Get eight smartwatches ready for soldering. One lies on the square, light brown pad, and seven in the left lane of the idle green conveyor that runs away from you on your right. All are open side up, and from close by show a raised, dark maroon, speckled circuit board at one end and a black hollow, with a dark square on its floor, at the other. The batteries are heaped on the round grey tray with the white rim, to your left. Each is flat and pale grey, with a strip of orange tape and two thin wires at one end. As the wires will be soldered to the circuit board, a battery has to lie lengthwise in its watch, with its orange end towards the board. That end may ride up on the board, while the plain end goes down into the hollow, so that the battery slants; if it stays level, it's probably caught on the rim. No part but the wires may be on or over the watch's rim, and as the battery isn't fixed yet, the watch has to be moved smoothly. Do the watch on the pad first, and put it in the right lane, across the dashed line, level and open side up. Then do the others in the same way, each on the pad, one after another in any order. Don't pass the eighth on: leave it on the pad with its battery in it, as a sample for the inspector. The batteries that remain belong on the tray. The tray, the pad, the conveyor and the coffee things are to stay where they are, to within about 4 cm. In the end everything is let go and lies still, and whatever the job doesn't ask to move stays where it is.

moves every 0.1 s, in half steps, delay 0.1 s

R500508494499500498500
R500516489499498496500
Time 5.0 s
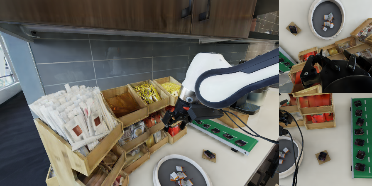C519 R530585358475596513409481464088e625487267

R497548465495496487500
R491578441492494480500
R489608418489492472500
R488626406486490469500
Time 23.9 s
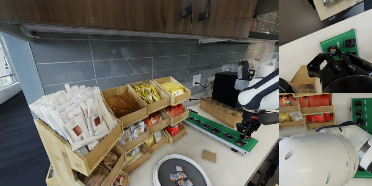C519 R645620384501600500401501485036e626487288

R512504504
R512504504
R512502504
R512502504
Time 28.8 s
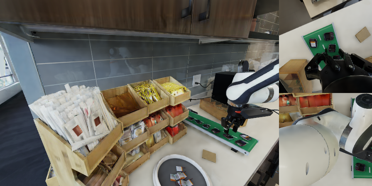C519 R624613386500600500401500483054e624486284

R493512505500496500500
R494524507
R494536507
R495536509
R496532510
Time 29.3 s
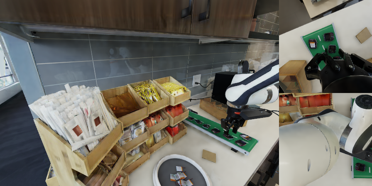C519 R624615386500600498401500483054e624486285

R493522509
R493514509
R493514509505496502500
R493516509505496502500
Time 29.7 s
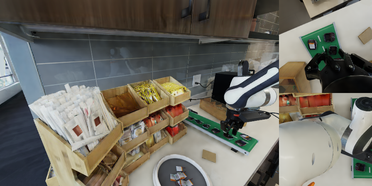C519 R624618386501600498401501483054e623486288

R492522507
R492524507
R492520507
R492514507
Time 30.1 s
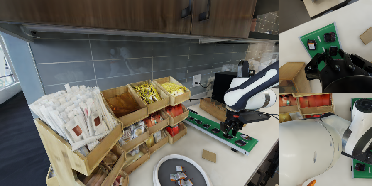C519 R624620386501600498402501483054e623487289

R490510508
R490506508
R491506506
R493504503
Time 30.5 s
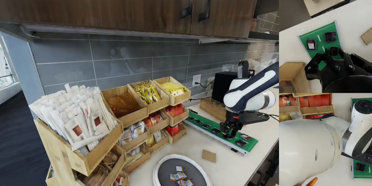C519 R624621386501600499402501481054e623487290

R496502501
hold
hold
hold
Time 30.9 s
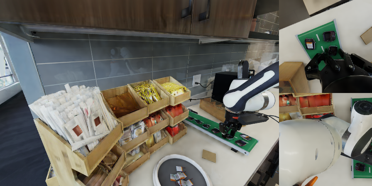C519 R623621387500600500402500481054e623487290

hold
hold
hold
hold
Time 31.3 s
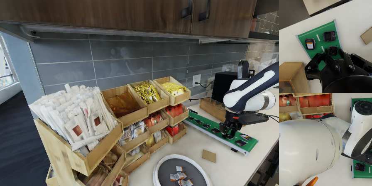C519 R623621387500600500402500481054e623487290

R500500500500500500460
R500500500500500500460
R500500500500502500460
R500500500500502500460
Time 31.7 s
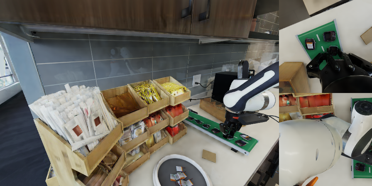C519 R623621387500600500402500481038e623487290

R500488500500500500464
R500476500500500500464
R500454500500502500464
R497434499
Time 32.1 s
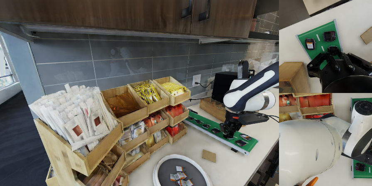C519 R623621387500600500402500481036e623487290

R479440485497522499490
R458452470497542499490
R424470449497574497490
R426482445497568497490
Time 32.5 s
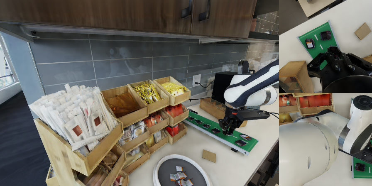C519 R620615387499600501400499494036e624486285

R404490426497590497490
R387490412497614497490
R366488401497638499490
R356490394497646499490
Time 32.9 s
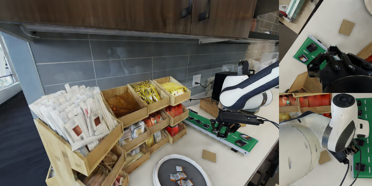C519 R605615379499600501407499536036e622486279

R356492392497652497490e476506417
R388514407497626497490e476504445
R418536425499598496490e475502475
R458560450499562496490
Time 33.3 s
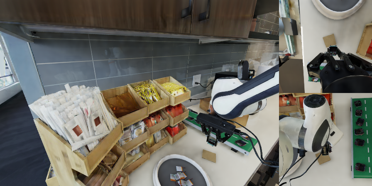C519 R585616368498600500444499583036e619486273

R490576476500534496490
R504568490499518498490
R506556498497510499490
R503538501497508499490
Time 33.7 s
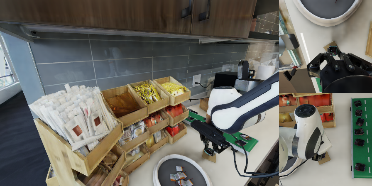C519 R581625363499600501460499592036e616486276

R501524504499506498490
R501514504
R503508503
R503504501
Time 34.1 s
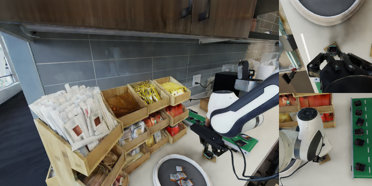C519 R581628363499600500461499592036e615486280

R503504501
R503502501
R503502501
hold
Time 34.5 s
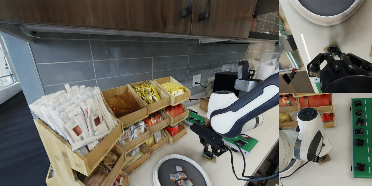C519 R581629363499600500462499592036e615486281

hold
hold
R503500501499500498518
R503500501499500498518
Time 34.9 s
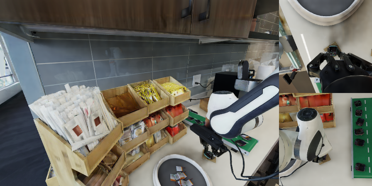C519 R582629363499600500463500593036e614486281

R501488502499500498518
R501474502499498498512
R497442499499496498500
R496410495499492498500
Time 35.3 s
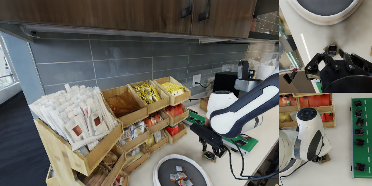C519 R581628363500600500463500593054e615486280

R468410480500464500500
R441424465501434502500
R407452445499398503485
R382474431497374503485
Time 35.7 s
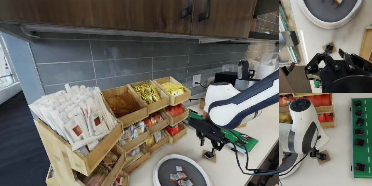C519 R576618363500600502446499584053e616486273

R369486425495358504487
R363490426495352504500
R367492432495356504500
R372496439495364504500
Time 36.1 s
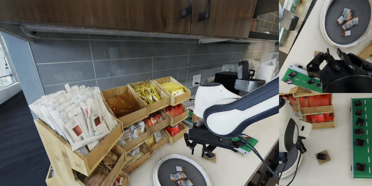C519 R557616353499600502404498530038e618486272

R405498456495398504500
R433500473494428502500
R462502487494460502500
R479500496494478502500
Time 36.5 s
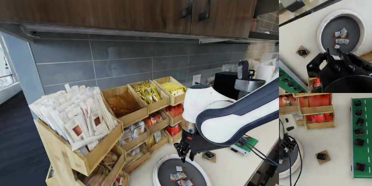C519 R544616346498600501402498480038e617486275

R488498496496488501500
R491496495496492501500
R491496495496492501500
R493496494496494501500
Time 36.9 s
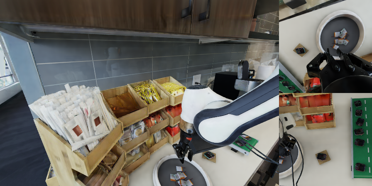C519 R543616346498600501403498475038e616486277

R494496496496496501500
R496498495
R499498496
R500500496
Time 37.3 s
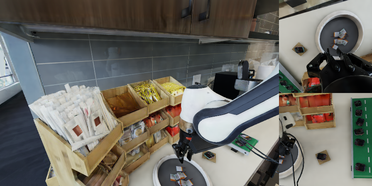C519 R542616346497600500404497473038e616486277

hold
hold
hold
hold
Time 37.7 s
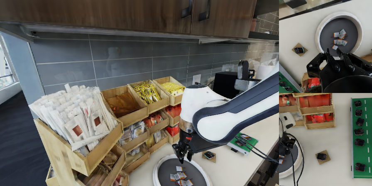C519 R542616345497600499404497473038e616486277

hold
R495498493
R488498487501500502500
R471504466500502504500
R456508449500502506500
R458528448500504506500
R463546457502504506500
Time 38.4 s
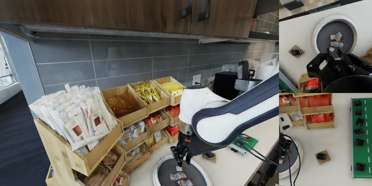C519 R538616341495600497404495472038e616486277

R480552476503506503500
R494550490503506503500
R499534498505506502500
R501520502505504502500
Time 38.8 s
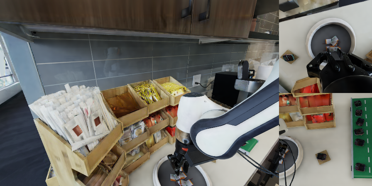C519 R535622336494600496404493473038e613486280

R501510502505504502500
R501506502505504502500
R501508502505504502500
R499514503505504502500
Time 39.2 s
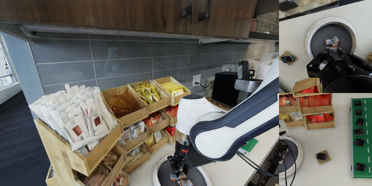C519 R534623336494600496404493473038e612486281

R500520500505504502500
R502522499
R502518499
R503512501
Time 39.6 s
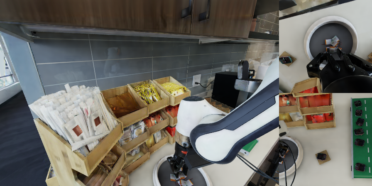C519 R534625336494600496404493473038e611487282

R503508501
R503506501
R503504501
R504504500
